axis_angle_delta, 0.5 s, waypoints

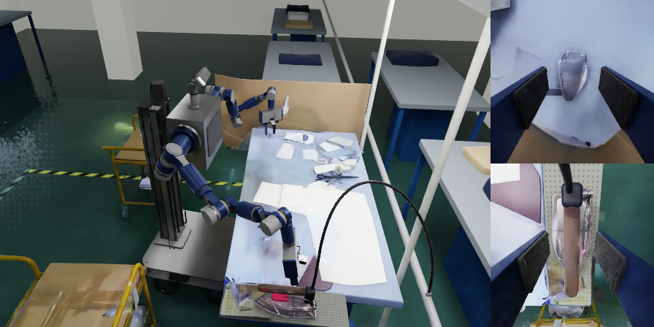R 630 -620 177, 17 2 -98, 12 -99 0, 47. L 326 662 35, 0 1 -100, -82 -58 0, 53. Base. Head 6 52. Camera 652 -1523 1284, -18 80 -56, 97 22 0

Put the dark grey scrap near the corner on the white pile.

right position: 0.0 0.0 0.0; gripper: 4.6
left position: 0.0 0.1 -2.3; gripper: 5.4
base: 0.0 0.0 0.0
head: -0.1 0.0
